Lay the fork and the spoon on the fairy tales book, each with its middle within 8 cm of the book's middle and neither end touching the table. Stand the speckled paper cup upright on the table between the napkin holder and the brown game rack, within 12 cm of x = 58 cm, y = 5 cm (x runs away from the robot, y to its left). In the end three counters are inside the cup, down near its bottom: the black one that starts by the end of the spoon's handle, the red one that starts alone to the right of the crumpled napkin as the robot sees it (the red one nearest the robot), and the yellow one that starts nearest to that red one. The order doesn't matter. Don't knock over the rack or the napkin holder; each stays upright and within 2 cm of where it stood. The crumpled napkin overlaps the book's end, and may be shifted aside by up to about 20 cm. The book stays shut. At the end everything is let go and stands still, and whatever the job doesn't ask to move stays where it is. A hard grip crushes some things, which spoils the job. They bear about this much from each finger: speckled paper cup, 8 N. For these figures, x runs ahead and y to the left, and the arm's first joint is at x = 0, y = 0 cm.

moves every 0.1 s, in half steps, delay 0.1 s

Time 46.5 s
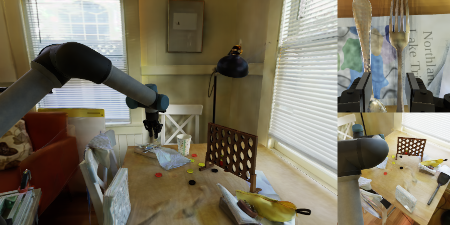C512 R476598530507598519580506441039

R629482438573528425539
R629488436573528425525
R631492436573528426525
R623506451564524436516
R617518465554520445500
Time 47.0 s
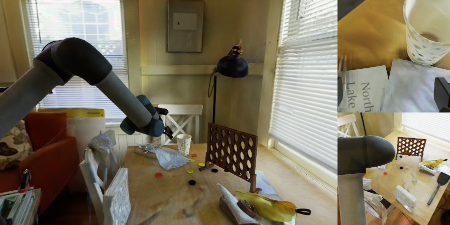C512 R496597523546575548573500431083

R593524483536514461500
R572528496524510476500
R549522501512506486500
R530514503506504494500
R519508500
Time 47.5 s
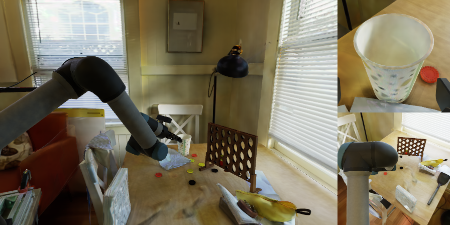C512 R508600521562554557568500426085

R512504498
R508502498
R505500496
R505500496
hold
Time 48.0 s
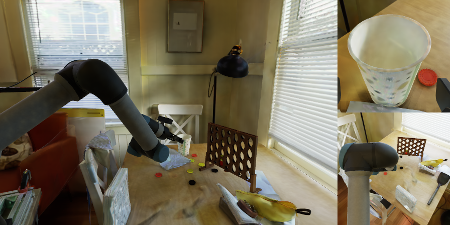C512 R510601521563553557567500426085

hold
hold
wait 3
R508510512
R516520524
R527530533
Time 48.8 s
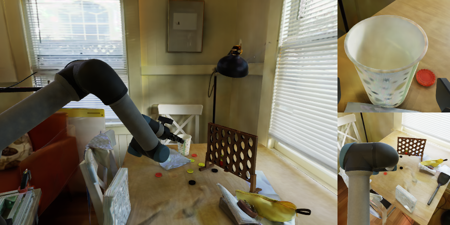C512 R511601521563553556567500426085

R536538541
R539542544
R542544546
R535538539
R529530533
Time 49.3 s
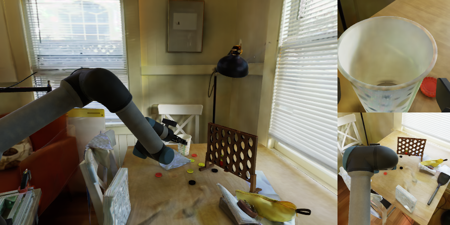C512 R516606526563553556567500426085

R519522521
R511514513
R504508507
R501506504
R499504503500500500495
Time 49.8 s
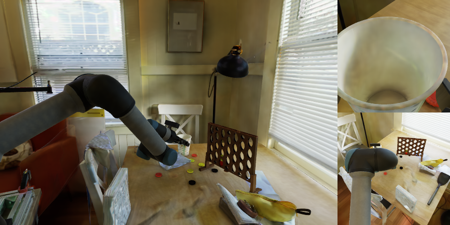C512 R519609529563553556567500426085

R499504503500500500495
R499490503500500500495
R498476501
R498456501
R498436501
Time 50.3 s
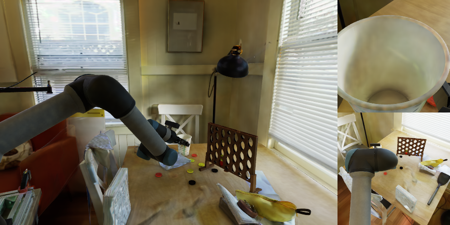C512 R519609529563553556567500426080

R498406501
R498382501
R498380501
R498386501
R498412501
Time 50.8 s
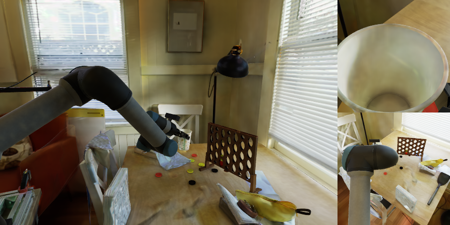C512 R520597530563554556567500426080

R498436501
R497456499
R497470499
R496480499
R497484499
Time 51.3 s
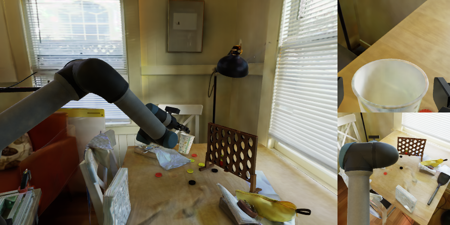C512 R520589530563553556567500426080

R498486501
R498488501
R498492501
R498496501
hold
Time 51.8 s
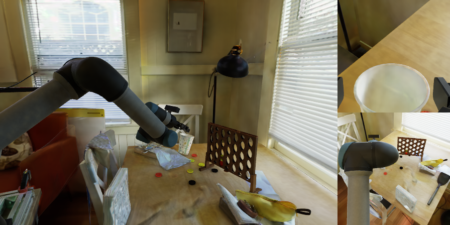C512 R519587530563553556567500426080

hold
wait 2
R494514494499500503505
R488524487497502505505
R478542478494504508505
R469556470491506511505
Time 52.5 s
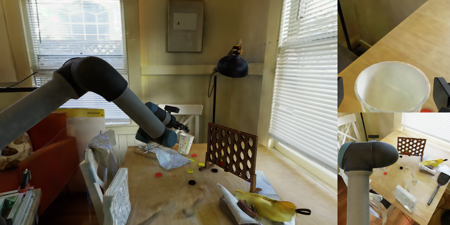C512 R519588529563554556567500425081

R469564470490506509500
R473570473490506509500
R481562481494504506500
R490556488495502506500
R494542494
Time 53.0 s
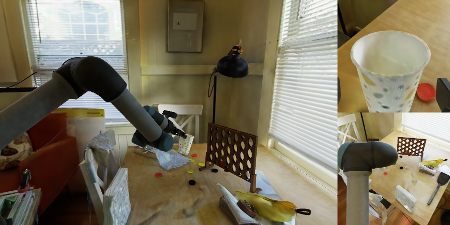C512 R515596525562559552564500424085

R497532497
R497522499
R499518498
R499514498
R499512498
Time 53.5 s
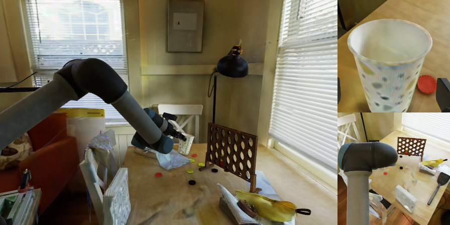C512 R514599525561560551564500423085

R500510500
R500508500
R500506500
hold
hold
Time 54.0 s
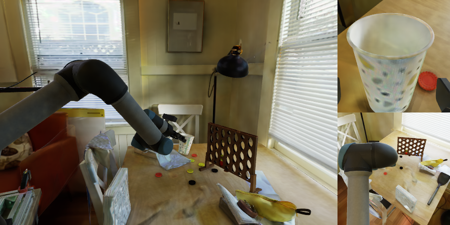C512 R514601525561560551564500423085

R502496499
R502494499
R502496499
R502496499
R502496499
R502496499
R500496500
R511504509
R521514519
R529522524
R532534530
R535540531
